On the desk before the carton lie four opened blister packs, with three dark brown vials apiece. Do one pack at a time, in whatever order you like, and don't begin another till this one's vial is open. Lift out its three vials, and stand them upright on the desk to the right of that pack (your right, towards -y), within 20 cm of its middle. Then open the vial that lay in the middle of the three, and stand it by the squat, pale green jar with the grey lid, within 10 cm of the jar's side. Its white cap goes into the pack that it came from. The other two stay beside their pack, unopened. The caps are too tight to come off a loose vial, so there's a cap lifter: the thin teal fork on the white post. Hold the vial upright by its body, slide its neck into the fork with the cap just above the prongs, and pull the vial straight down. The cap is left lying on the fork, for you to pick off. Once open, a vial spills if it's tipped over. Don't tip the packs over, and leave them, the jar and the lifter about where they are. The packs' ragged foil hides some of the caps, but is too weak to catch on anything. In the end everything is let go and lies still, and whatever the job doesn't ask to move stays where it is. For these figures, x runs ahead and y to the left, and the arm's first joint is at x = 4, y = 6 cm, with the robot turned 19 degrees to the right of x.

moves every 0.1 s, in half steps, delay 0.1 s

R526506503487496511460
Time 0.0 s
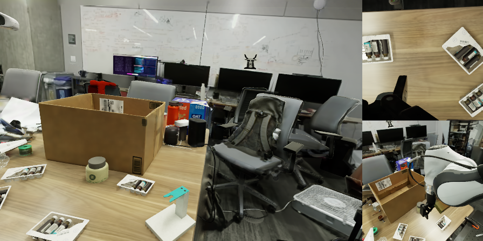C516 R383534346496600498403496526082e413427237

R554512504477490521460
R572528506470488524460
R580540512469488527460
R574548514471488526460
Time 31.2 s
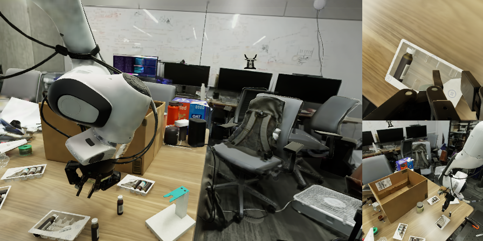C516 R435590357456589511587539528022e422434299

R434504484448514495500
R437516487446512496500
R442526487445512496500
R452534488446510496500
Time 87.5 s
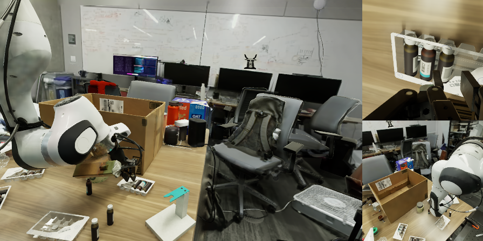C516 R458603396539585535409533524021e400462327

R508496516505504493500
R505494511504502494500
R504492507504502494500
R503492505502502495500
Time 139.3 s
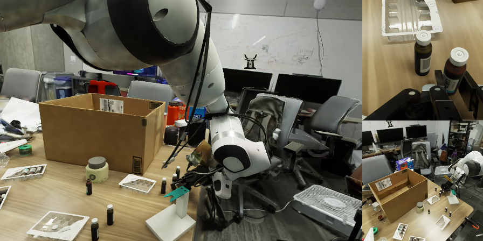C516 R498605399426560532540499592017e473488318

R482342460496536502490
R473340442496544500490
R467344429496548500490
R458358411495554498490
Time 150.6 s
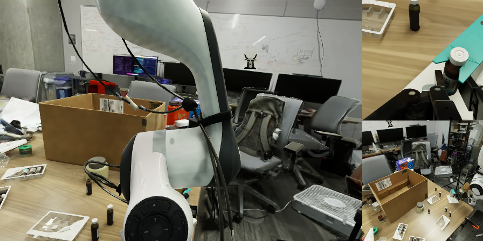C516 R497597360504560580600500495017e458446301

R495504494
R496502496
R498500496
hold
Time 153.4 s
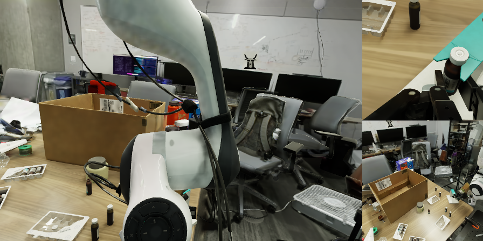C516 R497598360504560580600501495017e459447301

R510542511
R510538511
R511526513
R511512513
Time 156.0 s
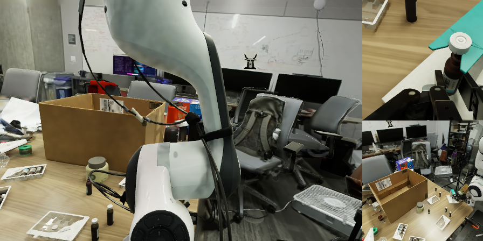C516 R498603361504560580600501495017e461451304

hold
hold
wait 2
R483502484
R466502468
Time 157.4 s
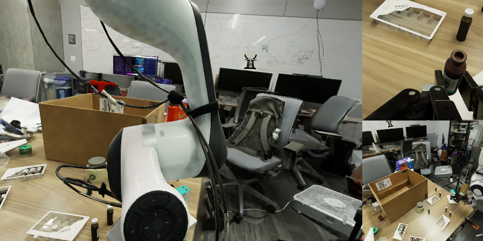C516 R481592362486558580598498519017e455443298

R418478546493464504490
R418486546492464502490
R419496547490464503490
R420504551490464503490
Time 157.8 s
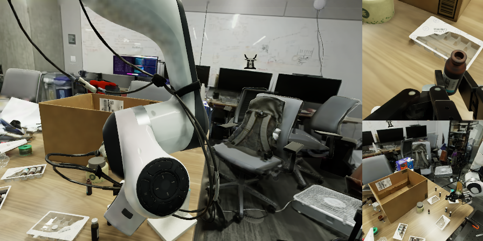C516 R468588369471558576593498537017e450440298

R423508556490464503490
R426518557492464502490
R426530557491462500490
R431542555489464501490
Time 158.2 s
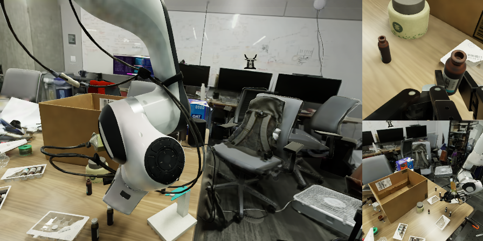C516 R455586376457557570584498554017e447440301

R433558554489462501490
R435568553489462501490
R444570548489464501490
R451580545489464501490
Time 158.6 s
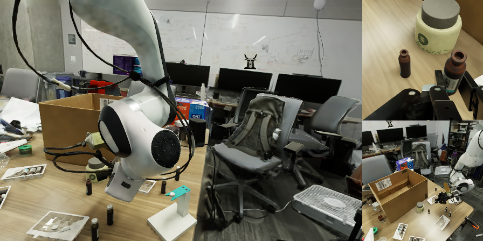C516 R444589383445558560572497569017e446444307

R460584540489466501490
R467584537491468500490
R475572530492474502490
R484566521492484502490
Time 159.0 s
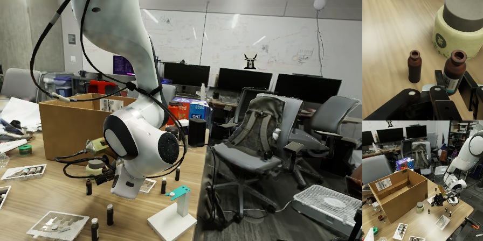C516 R437597388436559549559497581017e447451314

R494560514493492504490
R498550510493496504490
R501544506495496503490
R501540506495496503490
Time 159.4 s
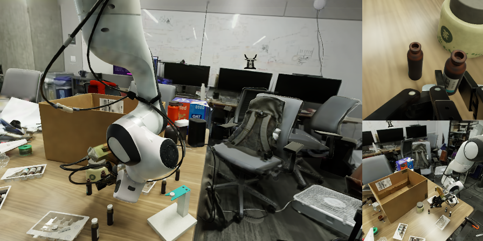C516 R436603389434560546556498583017e448456319

R501536506496496502490
R500534504
R500534504
R500534504
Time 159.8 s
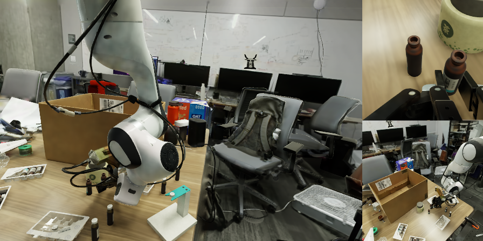C516 R436605390434560545556499583017e449458320

R500534504
R500536504
R500532504
R500528504
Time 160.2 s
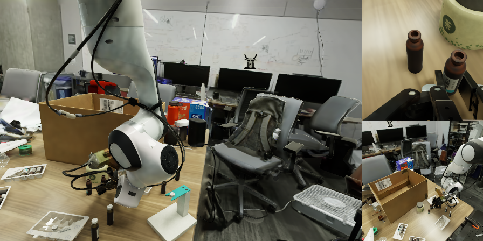C516 R436607389434560545556499583017e449460321

R501524506
R501520506
R502518504
R501514502
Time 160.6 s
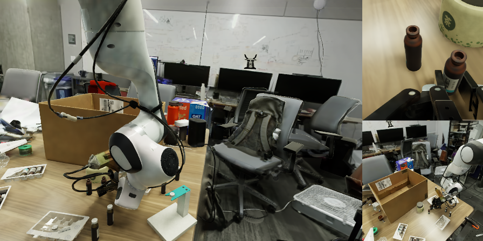C516 R436609390433560545555500583017e450461322

R499508498
R501504497
R502504495
R502504495
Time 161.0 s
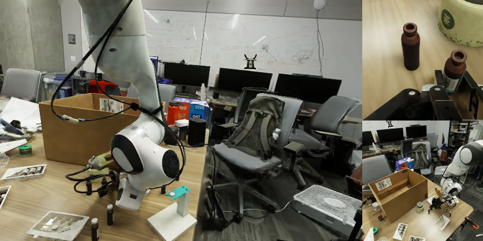C516 R436610391432559544555500584017e450463323

R502504495
R502504495
R502504495
R501502497496502500515
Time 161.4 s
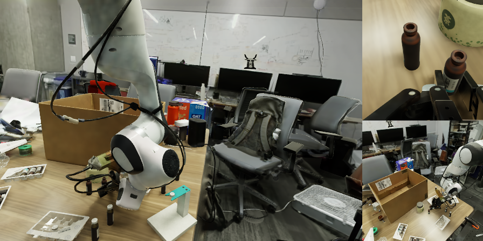C516 R436610391432559544554499584017e450463323

R501502497496502500515
R500500500496502500515
R499496503497502499509
R514478497
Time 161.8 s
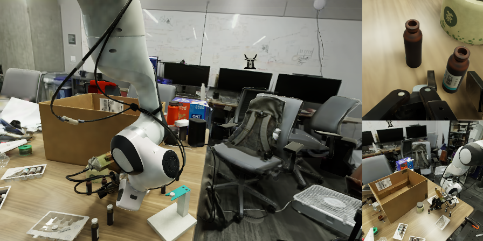C516 R436611390432560543554500584032e450463323

R531462487
R545440478494502492500
R552416474489504487500
R557394467484504477500
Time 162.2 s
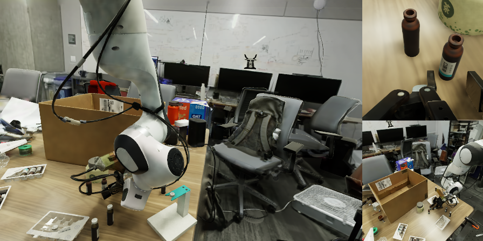C516 R440609388434562542553500585032e449461322

R563384460476504465500
R571384449472504458500
R576386442471504456500
R577402439473506460494
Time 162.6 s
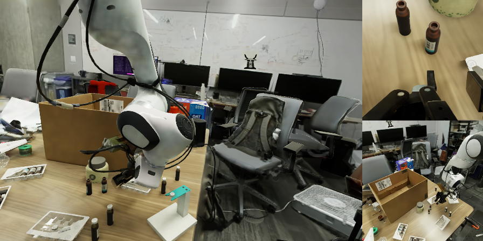C516 R453598384445577533553501585032e444450314

R574420438477506462494
R569436441479506468495
R569450441480506470500
R570456443480506470500
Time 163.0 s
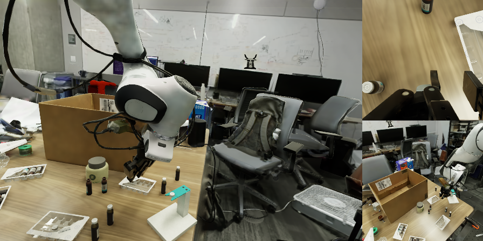C516 R466588377462590522553502585026e437440306

R568458448483504470500
R569460450483504470500
R569462450484504468500
R559468457486504471500
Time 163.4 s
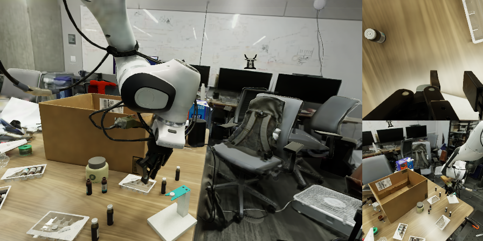C516 R479584370477597512553502585026e435438303

R552472461486504471500
R543478465487504475500
R536482469488504477500
R527484473493504481500
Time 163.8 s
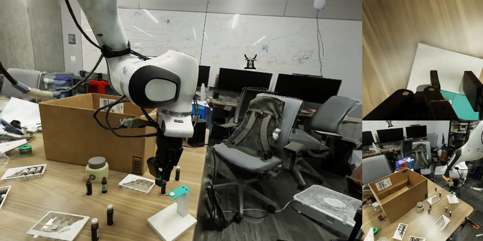C516 R489581365492600502554502584026e433436301

R513488482496504488500
R508490485496504488500
R509492487496504487500
R509494487496502487500
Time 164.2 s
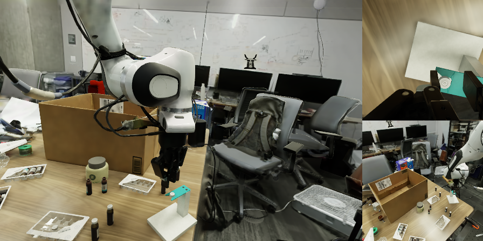C516 R493580362500600497554502584026e432436302

R507498487496502487500
R509502487494502487500
R511502486494502487500
R508502489495502489500
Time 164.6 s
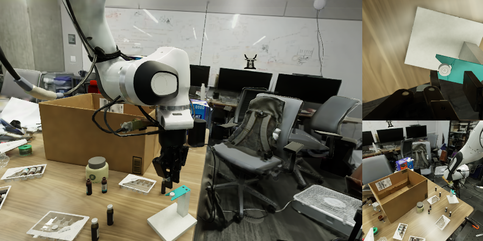C516 R496580361507599493554502584026e430436302

R504502494499502494500
hold
R496500497
R495500498
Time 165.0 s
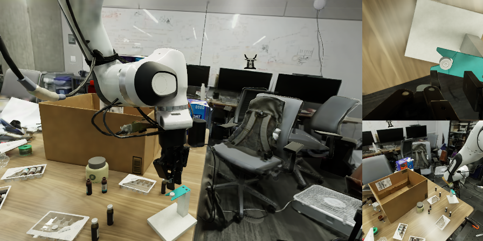C516 R497580360511599490554502584026e429437303

R495500498
R493500499
R492500497
R493498499
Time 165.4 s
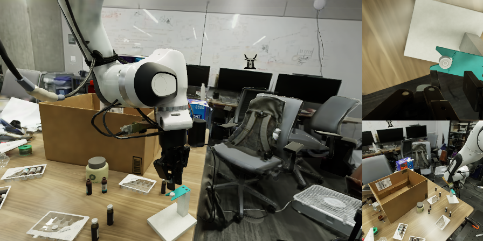C516 R497580360511599491555501584026e429437303

R494496501
R494496501
R494496501
R494496501
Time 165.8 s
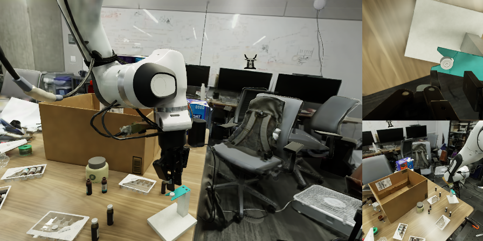C516 R497580359511599491555501584026e429437303

R496496502
hold
hold
hold
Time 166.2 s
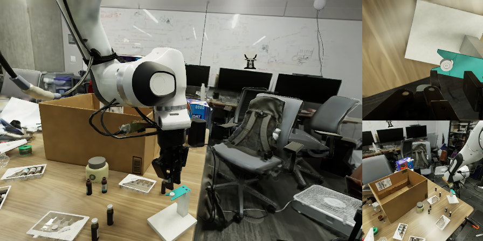C516 R496580360511599492555501584026e429436302

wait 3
R502512499
R502522499
R504528498
R507528501
R510530502
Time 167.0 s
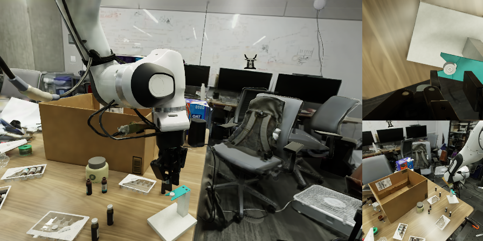C516 R495581359511599491555501584026e429436303

R511530504
R509528504
R509526504
R510524506
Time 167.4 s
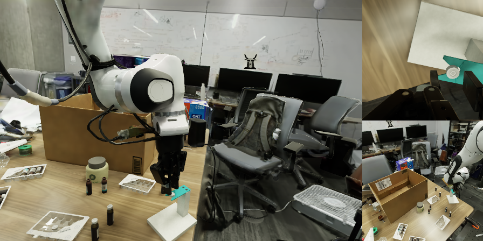C516 R495584359511599491555502584026e430438304

R510522506
R512520505
R512518505
R512514505
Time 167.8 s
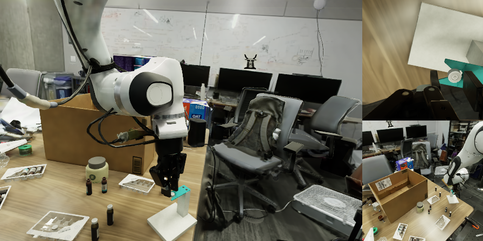C516 R495585359511599491555502583026e430438306

R511512508
R511512508
R511512508
R510510506
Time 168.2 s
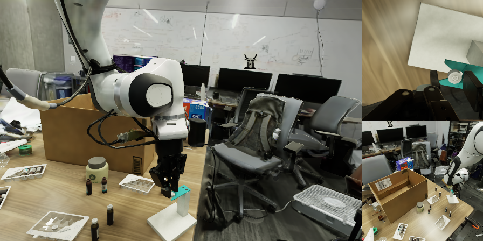C516 R495586359511599491556501583026e430439306

R509508504
R506504504
R504502503
hold
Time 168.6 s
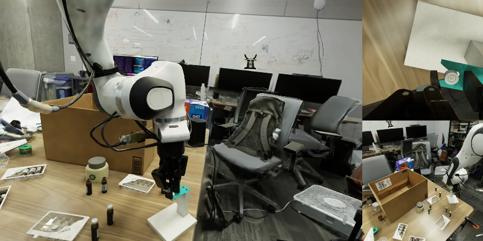C516 R497587360511599491555501583026e430440308

hold
hold
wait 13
R497498499500500500473
R497498499500500500473
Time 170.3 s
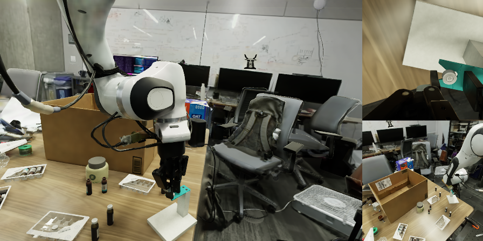C516 R497587360511599492555501584025e430440308

R497498499500500500475
R496498497500500500485
R498492496500500500486
R499486498500500500486
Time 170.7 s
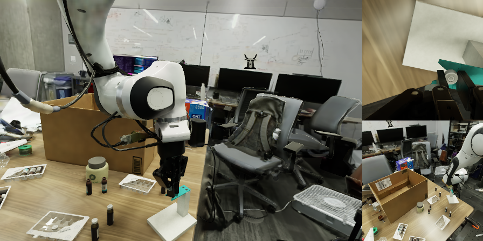C516 R497587360511599492555501584013e430440308

R495472507500494500486
R489460514497488499490
R472466534497474499490
R457478553496464500490
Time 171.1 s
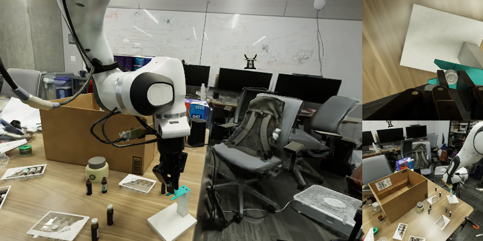C516 R496584362511599494553500585013e430439306

R457490553496466500490
R454506559495466498490
R456516564494466496490
R456522573494464496490
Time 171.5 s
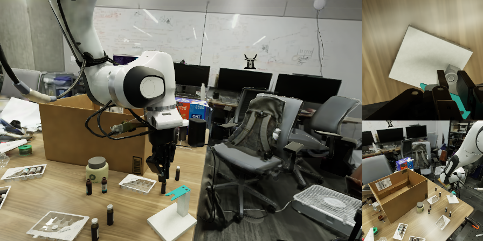C516 R488582370511599497538499592013e427438305

R459532579493464495490
R462542580493466495490
R464550581495466494490
R466560580495466494490
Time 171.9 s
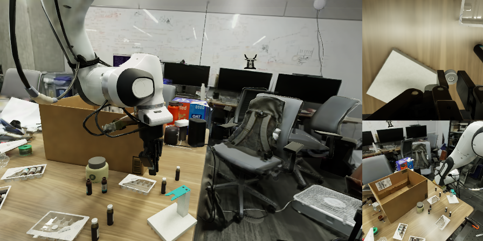C516 R479584380511599498522499597013e425440309

R466566580495466494490
R469572581497468495490
R472582574497466495490
R478590567498468496490
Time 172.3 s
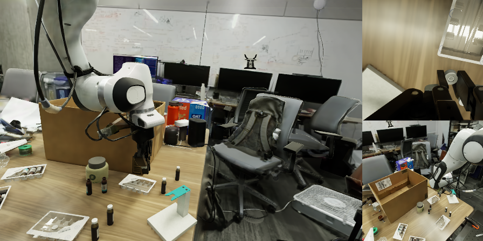C516 R472590390512599499506500600013e424446316

R485590559498470496490e513572565
R493580548498476496490
R502572535498484496490
R509564522498490496490
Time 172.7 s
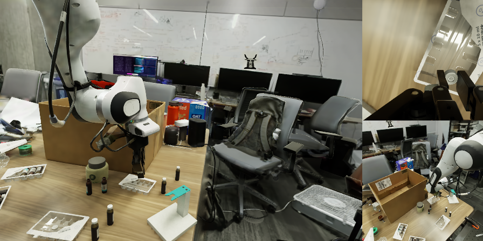C516 R467599397512599501493500600013e424452322

R512558514498492496490
R511550513498494496490
R510546511
R509542509
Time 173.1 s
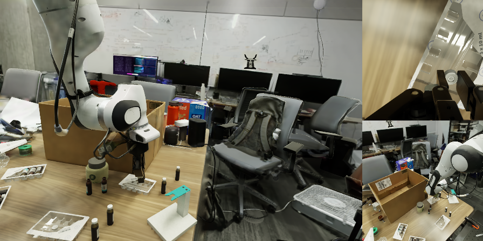C516 R467605398513599501490500600013e425456325

R507542510
R506538508
R506540508
R506540508
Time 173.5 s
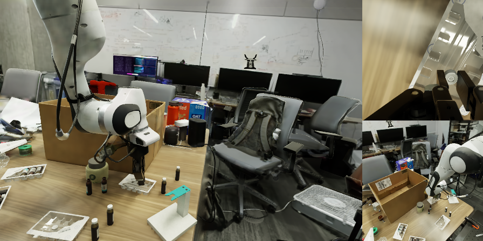C516 R467608398513599501490500600013e425458327

R506538508
R508532507
R506528508
R506524508
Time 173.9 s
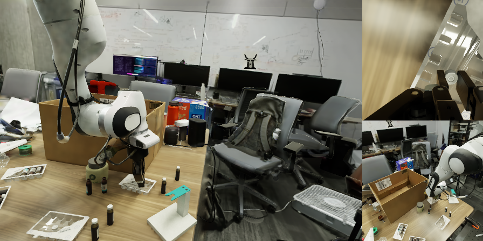C516 R467610398513599501490501599013e426460328

R506524508
R505524506
R505522506
R504516504
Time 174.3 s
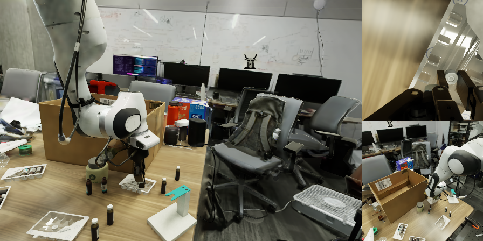C516 R468611399513599501490501599013e426461329

R504508503
hold
hold
hold
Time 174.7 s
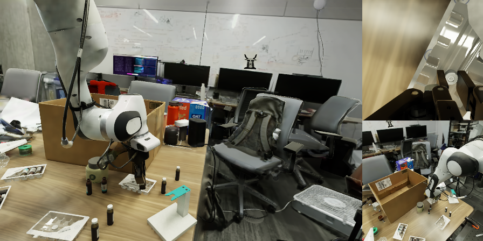C516 R468613400514599501488501599013e426463330

hold
hold
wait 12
R499498498500502500514
R499498498500502500509
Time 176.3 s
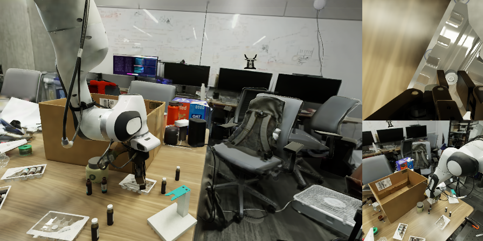C516 R468613399514599501488501599013e426463330

R500498500500502500509
R501496502
R499472503
R499450503
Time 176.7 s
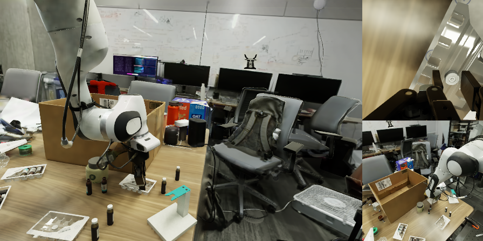C516 R468613399514599501489501599022e426462329

R480426492504496498500
R462408483506494495500
R436416471509492491500
R418426465511492490500
